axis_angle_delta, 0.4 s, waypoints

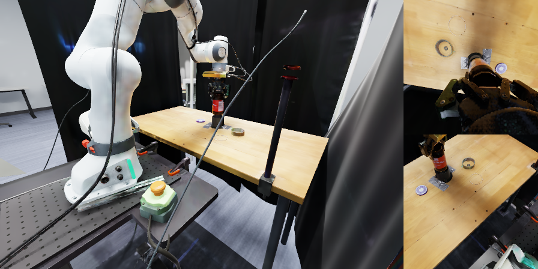R 663 113 169, 0 0 -100, -25 97 0, 70. Camera -164 -537 383, 66 64 -39, 69 -72 0

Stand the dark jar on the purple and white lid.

position: 0.2 0.0 1.3; rotation: -0.29 0.96 -0.04 0.5; gripper: 3.0
